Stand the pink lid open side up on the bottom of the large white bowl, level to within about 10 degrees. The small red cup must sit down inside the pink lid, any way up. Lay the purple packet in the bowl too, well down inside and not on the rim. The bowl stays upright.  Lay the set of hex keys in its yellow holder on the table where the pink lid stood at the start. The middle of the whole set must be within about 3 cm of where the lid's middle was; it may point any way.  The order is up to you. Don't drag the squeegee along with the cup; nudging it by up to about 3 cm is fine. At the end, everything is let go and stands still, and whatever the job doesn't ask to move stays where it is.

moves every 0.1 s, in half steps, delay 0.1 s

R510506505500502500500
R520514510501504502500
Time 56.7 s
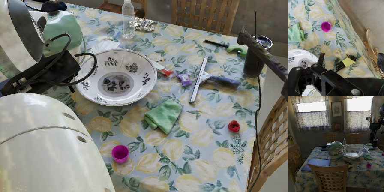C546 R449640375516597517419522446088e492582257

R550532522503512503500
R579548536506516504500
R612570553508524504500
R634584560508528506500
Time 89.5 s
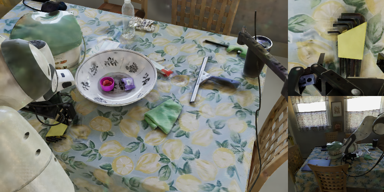C546 R421732435501600500405501530088e435595343

R499562503
R499556504
R496538508
R493522511
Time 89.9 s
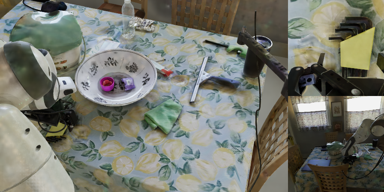C546 R422739434502600499405502530088e434598346

R492512513
R492508513
R495508510501498502460
R498508505500498500460
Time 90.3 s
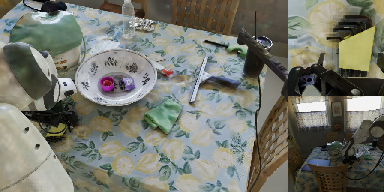C546 R421741435500600500404500530087e433600347

R500506500500498500460
R499504498500500500460
R499500498500500500460
R499498498500500500460
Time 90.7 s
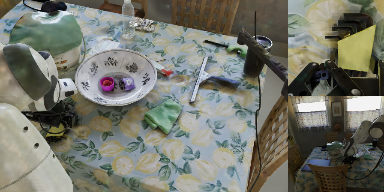C546 R421743435500600500404500529057e433601347

R501498497500500500460
R501498497500500500460
R503484497500500500460
R505470496
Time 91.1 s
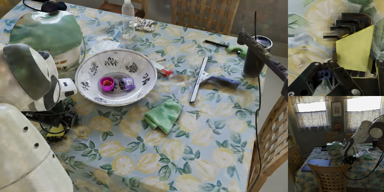C546 R421742436500600500404500529051e433600347

R527456482500478500490
R551444469500456500490
R599436439500438500490
R639432414500426500490
R666436394500418500490
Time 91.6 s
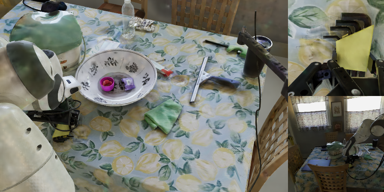C546 R428740433501600500400501508051e437597346

R677440382499412503490
R673446377499412503490
R666448377501412504490
R657456380501412504490
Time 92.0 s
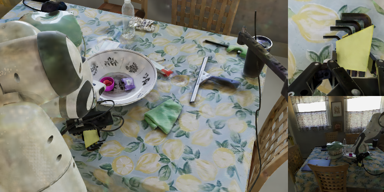C546 R455735420502600498406501467051e451586341

R650462385504414505490
R614476408504420505490
R581488431504428505490
R539510461505450502490
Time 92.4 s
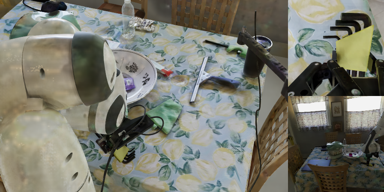C546 R477734406501600498424499435051e463580336

R508528482505470502490
R494532494504486501490
R492534501504494501490
R498522505e507512521
